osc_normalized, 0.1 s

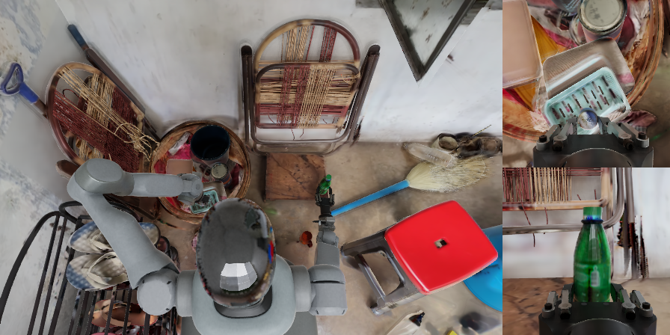R 569 -384 141, 99 -6 -9, -6 -100 -2, 51. L 417 214 279, 16 1 -99, -18 -98 -4, 29. Camera -83 -30 1608, 46 1 -89, 1 -100 -1

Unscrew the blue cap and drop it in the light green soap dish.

[-0.001, 0.001, -0.017, 0.000, 0.000, 0.000, 0.79, 0.000, 0.000, 0.000, 0.000, 0.000, 0.000, 0.76]
